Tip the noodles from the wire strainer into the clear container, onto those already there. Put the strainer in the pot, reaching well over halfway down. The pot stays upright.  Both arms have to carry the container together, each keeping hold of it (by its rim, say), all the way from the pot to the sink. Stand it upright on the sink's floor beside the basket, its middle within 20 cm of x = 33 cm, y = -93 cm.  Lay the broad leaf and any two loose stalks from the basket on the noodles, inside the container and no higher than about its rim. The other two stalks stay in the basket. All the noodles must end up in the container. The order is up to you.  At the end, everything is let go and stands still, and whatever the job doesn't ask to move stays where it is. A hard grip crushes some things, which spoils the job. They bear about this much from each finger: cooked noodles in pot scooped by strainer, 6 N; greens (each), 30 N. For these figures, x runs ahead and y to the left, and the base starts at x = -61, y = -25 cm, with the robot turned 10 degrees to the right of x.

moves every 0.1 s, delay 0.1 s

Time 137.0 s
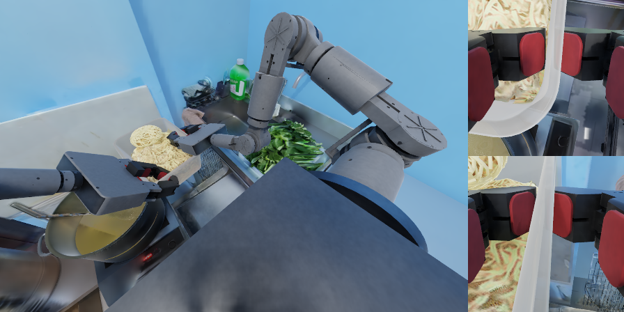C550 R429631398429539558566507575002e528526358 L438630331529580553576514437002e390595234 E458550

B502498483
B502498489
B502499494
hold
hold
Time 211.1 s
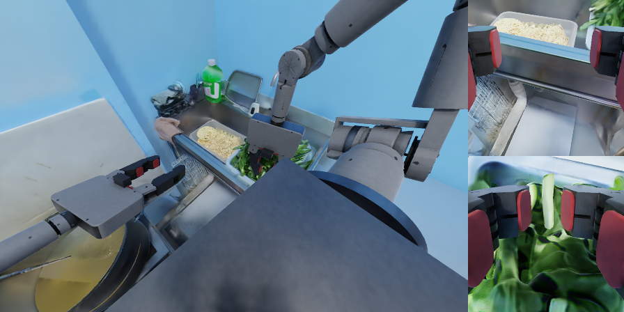C549 R535643347500600499413501549025e572480325 L437616337538542582590501457106e394620200 E458550

R500500500500500500513
hold
hold
R500500500500500500512
R500500500500500500505
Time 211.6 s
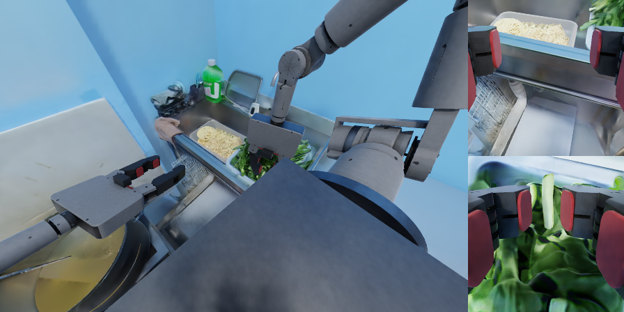C549 R535643347500600499413501549043e572480325 L437616337538542582590501457106e394620200 E458550

hold
R500500500500500500514
hold
hold
R500499500500500500516
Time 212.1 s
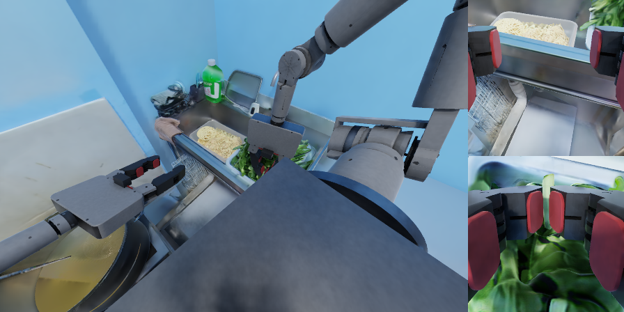C549 R535643347500600499413501549043e572480325 L437616337538542582590501457106e394620200 E458550

hold
hold
R500500500500500500513
hold
hold
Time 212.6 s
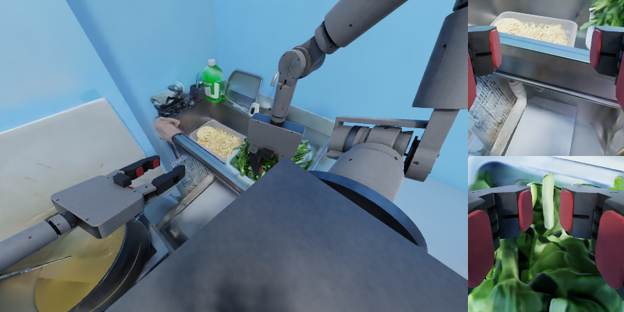C549 R535643347500600499413501549021e572480325 L437616337538542582590501457106e394620200 E458550

R500500500500500500514
hold
hold
R500500500500500500513
hold
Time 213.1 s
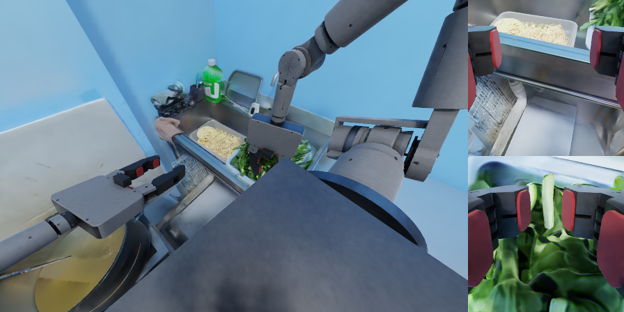C549 R535643347500600499413501549041e572480325 L437616337538542582590501457106e394620200 E458550

hold
R500500500500500500513
R500500501
R497499497500501500518
R495498493500502500526
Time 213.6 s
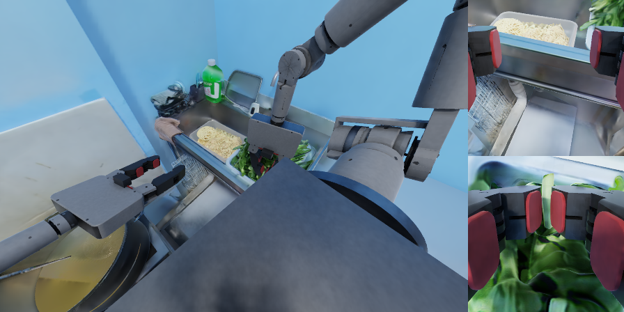C549 R535643348500600499413500549050e572480325 L437616337538542582590501457106e394620200 E458550

R496502493500504500508
R496506494500505500509
R497508496
R499508498500500500509
R500508500500500500505
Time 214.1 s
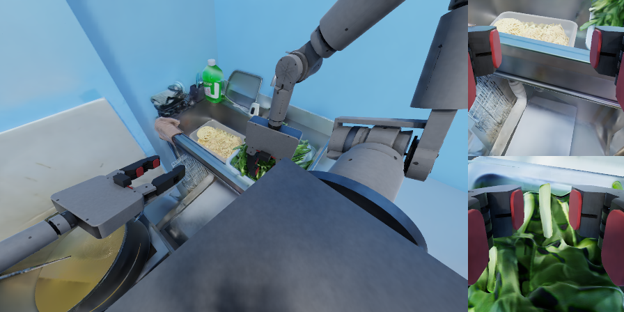C549 R533645345500600499416500554060e569480324 L437616337538542582590501457106e394620200 E458550

R500505500e500503509
R500504500500500500505e501503510
R500506500500500500509
R500506500
R500505500
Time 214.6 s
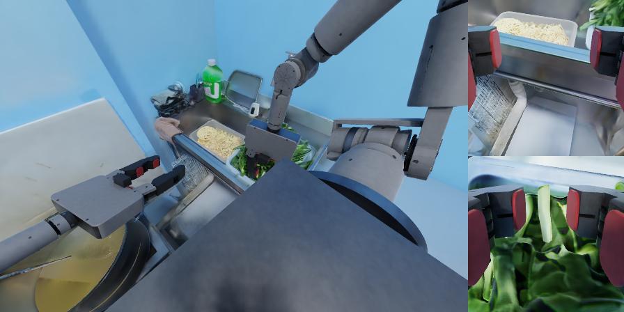C549 R533649345500600499416500554040e568481328 L437616337538542582590501457106e394620200 E458550

R500503500500500500516
R500503500
R500504500
R500504500500500500510
R500503500e502503509
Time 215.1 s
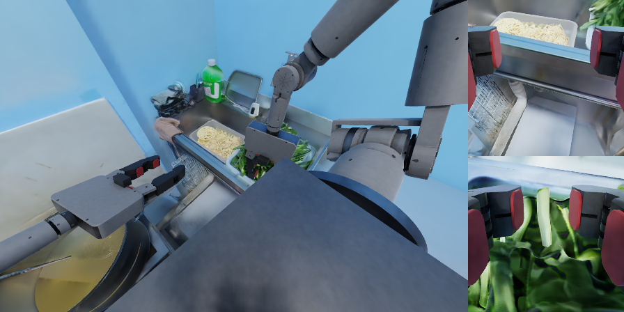C549 R532651345500600499415500553058e566482330 L437616337538542582590501457106e394620200 E458550

R501502500e503502508
R501502499
R500503500500500499506
R500503500500500499493
R501502499e502502506
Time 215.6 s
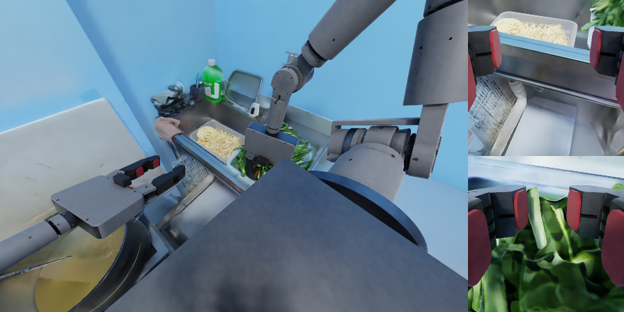C549 R532652345500600500415500553036e566482332 L437616337538542582590501457106e394620200 E458550

R501501500500500500510e505502506
R500501500500500500488
R500502500500500500483
R501502499
R501502500
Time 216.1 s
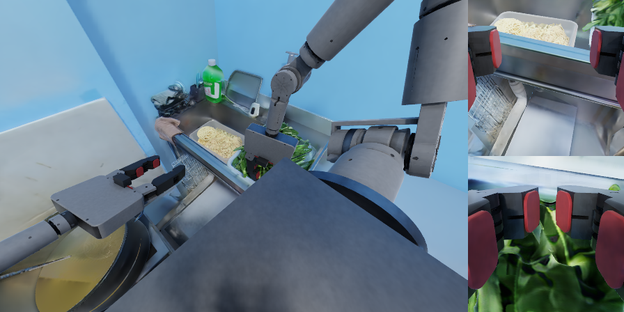C549 R532653345500600500415500553035e566483334 L437616337538542582590501457106e394620200 E458550

R501502500500501500484
R500502500500501500489
R501502499499500500495
R502502499499500500483e503502507
R500502500
